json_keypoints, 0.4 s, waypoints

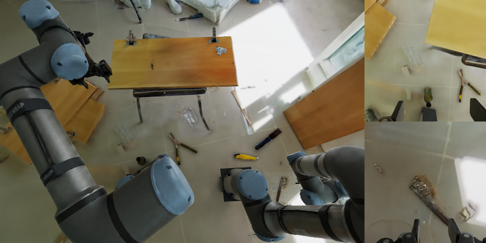R -31 -611 182, 0 0 -100, -93 -36 0, 40. L 405 343 631, -1 0 -100, 24 -97 0, 82. Camera 11 21 1250, 33 0 -94, -5 -100 -2
{"right": {"points": [-31.4, -610.4, 301.6, -3.4, -600.2, 181.5, -59.2, -621.7, 181.6]}, "left": {"points": [406.2, 342.8, 751.1, 417.7, 293.0, 631.1, 393.2, 392.2, 631.1]}}

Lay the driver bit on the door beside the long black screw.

{"right": {"points": [-187.7, -535.5, 294.2, -162.4, -529.2, 174.2, -212.8, -542.2, 174.2]}, "left": {"points": [383.2, 362.5, 757.3, 397.3, 310.2, 637.5, 369.7, 414.2, 637.2]}}
